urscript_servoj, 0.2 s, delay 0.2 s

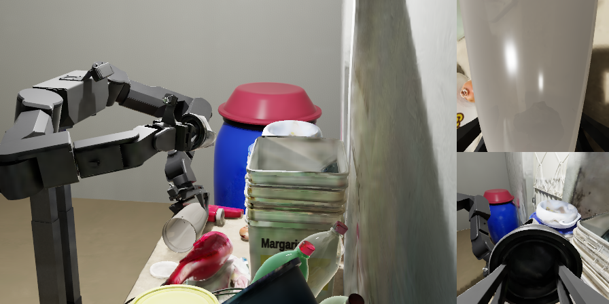R joints -76 65 71 -97 -92 42 18, 435 -185 415, 29 95 -14, 96 -29 -1, 51. L joints 59 -38 -104 112 24 7 -49, 365 64 55, 48 -37 -80, -87 -5 -50, 79. Camera 956 -1675 882, -25 91 -31, 96 27 0
servoj([-1.3262, 1.1424, 1.2356, -1.6936, -1.6068, 0.7339, 0.3174]) # right
rq_move(126) # right
servoj([1.0354, -0.6643, -1.8144, 1.9631, 0.4153, 0.1158, -0.8546]) # left
rq_move(54) # left

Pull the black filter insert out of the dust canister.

servoj([-1.4217, 0.8507, 1.2396, -1.6272, -1.5959, 0.4316, 0.3795]) # right
rq_move(22) # right
servoj([1.0213, -0.6097, -1.8095, 1.9480, 0.4159, 0.1432, -0.8755]) # left
rq_move(159) # left
